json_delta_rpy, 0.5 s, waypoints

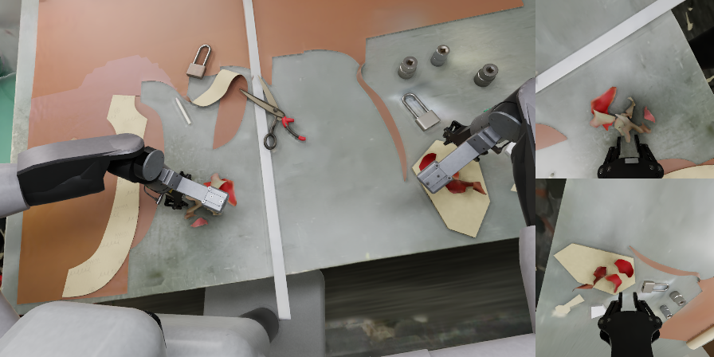R 443 -495 92, 19 0 -98, 75 65 14, 24. L 349 114 16, 0 0 -100, -94 35 0, 31. Camera 148 -206 852, 28 14 -95, 4 -99 -13

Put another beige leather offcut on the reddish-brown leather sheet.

{"right": {"position": {"x": 0.4, "y": 2.2, "z": 3.1}, "rotation": {"roll": 0.2, "pitch": -0.2, "yaw": 0.0}, "grip": 0.35}, "left": {"position": {"x": 0.3, "y": 0.3, "z": -0.4}, "grip": 0.43}}
